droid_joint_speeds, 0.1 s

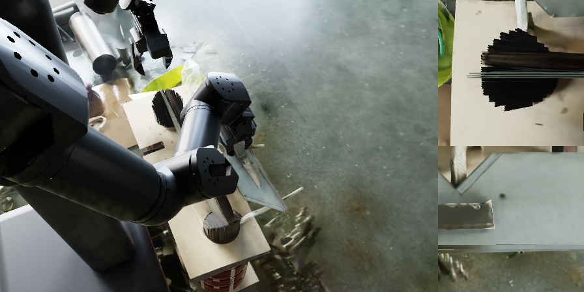R joints -34 -8 71 -70 28 51 50, 402 -3 60, 13 11 -99, 99 2 13, 26. L joints -16 65 -60 -121 -21 51 -55, 273 305 137, 0 0 -100, -100 0 0, 63. Camera 112 -522 974, 22 50 -84, 91 -41 0

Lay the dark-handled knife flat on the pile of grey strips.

[-0.02, 0.03, 0.00, 0.05, -0.01, -0.02, 0.00, 0.56, 0.00, 0.00, 0.00, 0.00, 0.00, 0.00, 0.00, 0.32]
